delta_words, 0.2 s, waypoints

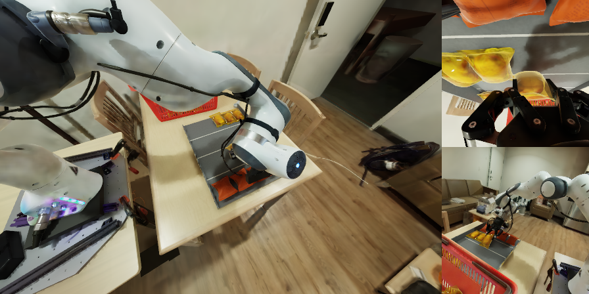R 77 511 378, -28 70 66, -92 0 -40, 52. Camera 575, 0 80 61, 100 1 0

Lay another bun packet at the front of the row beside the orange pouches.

R left 2 up 5 away 3 tipaway 0 close 1
